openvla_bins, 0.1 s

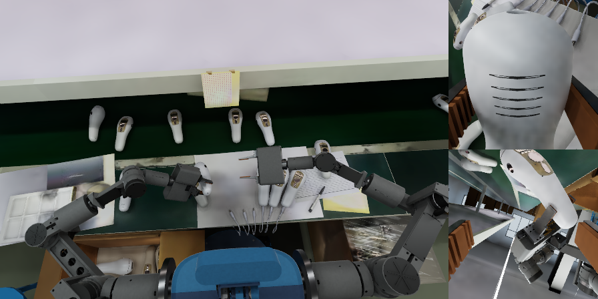R 70 71 957, -94 11 32, 7 99 -12, 63. L -69 147 976, 79 24 57, -47 83 30, 47. Camera 1124, -2 -46 -89

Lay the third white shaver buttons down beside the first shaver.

128 128 128 128 128 128 232 124 130 131 131 124 132 5
